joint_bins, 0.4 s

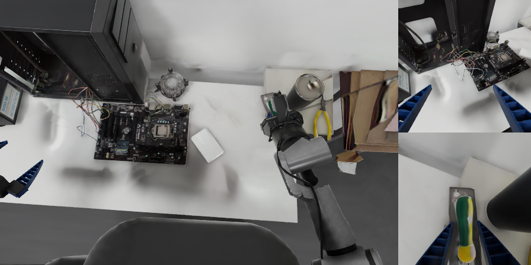R joints -10 -32 17 -96 169 -48 97, 464 -270 39, 67 1 -74, 29 -93 24, 39. L joints 30 25 53 -124 -87 -78 -38, 247 409 244, 75 -31 -58, -40 -92 -2, 101. Camera 165 -30 886, 25 2 -97, 6 -100 0

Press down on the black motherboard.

130 119 126 99 120 103 128 98 128 128 128 128 128 128 128 255
